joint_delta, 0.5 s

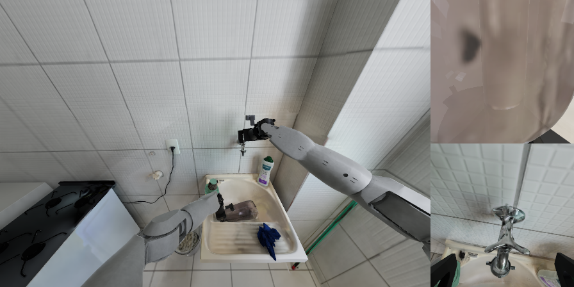R joints -63 -38 56 96 -102 -45 -56, 766 -115 435, 77 14 -62, 17 -98 0, 89. L joints 51 11 -90 -37 15 27 52, 603 33 -148, -13 -18 -97, -97 -17 16, 32. Torso joints -153. Base. Camera 149 61 779, 85 1 -53, 0 -100 -2

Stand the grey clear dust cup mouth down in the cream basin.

L534567492292462655429468 B500500500
